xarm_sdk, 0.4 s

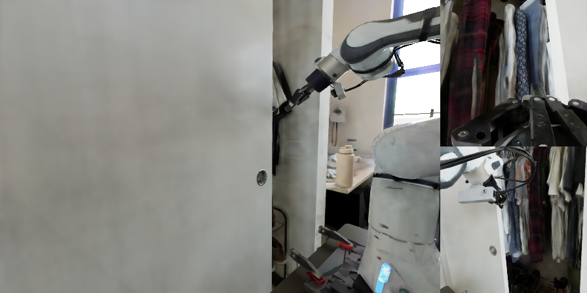R 360 -103 462, 73 21 -65, -27 96 1, 0. Camera -63 568 400, 79 -60 -12, -60 -80 -3
arm.set_servo_cartesian([360.3, -103.3, 462.4, 179.5, 49.5, -164.7])
arm.set_gripper_position(3)

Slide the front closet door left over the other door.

arm.set_servo_cartesian([398.2, -85.9, 463.5, 179.5, 49.8, -164.4])
arm.set_gripper_position(0)
